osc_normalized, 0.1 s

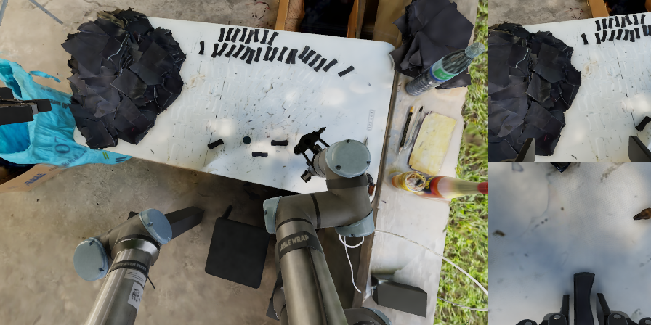R 457 -235 13, 1 0 -100, 84 -54 1, 28. L 372 370 427, 49 3 -87, 0 -100 -3, 87. Camera 358 -104 724, 6 16 -99, 30 -94 -13

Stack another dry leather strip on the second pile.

[0.000, 0.000, 0.000, 0.000, 0.000, 0.000, 0.40, 0.000, 0.000, 0.000, 0.000, 0.000, 0.000, -1.00]
